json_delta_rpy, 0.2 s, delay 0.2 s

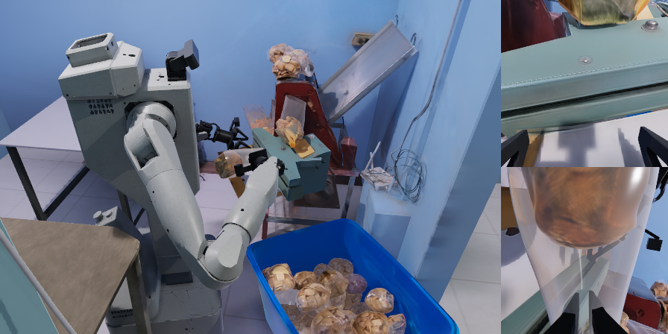R 356 14 127, -21 89 -40, -16 37 91, 8. L 364 246 71, 92 -2 -38, -3 -100 -2, 89. Camera 163 -1223 952, 12 82 -56, 99 -15 0

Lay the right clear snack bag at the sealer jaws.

{"right": {"position": {"x": 8.0, "y": 2.4, "z": -23.2}, "rotation": {"roll": -0.5, "pitch": 2.9, "yaw": 0.3}, "grip": 0.05}}
